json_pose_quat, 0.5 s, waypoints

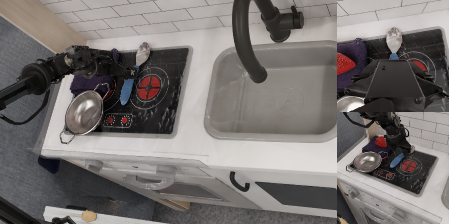R 355 51 112, 39 -4 -92, -14 -99 -1, 47. Camera 14 -504 776, 31 51 -80, 21 -86 -47
{"arm": {"position": [0.355, 0.051, 0.112], "rotation": [0.006, 0.978, -0.069, 0.198], "gripper": 0.047}}

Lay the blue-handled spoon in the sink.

{"arm": {"position": [0.352, 0.053, 0.084], "rotation": [0.007, 0.979, -0.060, 0.193], "gripper": 0.003}}
